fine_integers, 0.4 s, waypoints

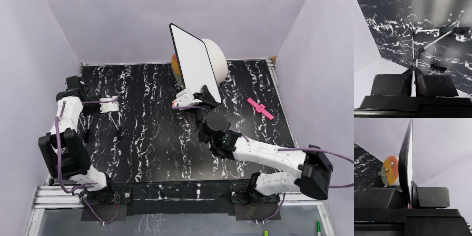R 293 -77 346, 98 15 15, -1 -69 72, 3. L 358 381 127, 43 -21 -88, -90 -8 -43, 4. Camera -187 11 955, 51 0 -86, -1 -100 -1
29340,-7700,34645,15732,8268,19524,251,35775,38137,12709,-20785,20208,-7057,443

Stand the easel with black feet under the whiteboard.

29358,-7672,34632,15713,8259,19531,0,35564,37905,12569,-20989,20339,-7102,0
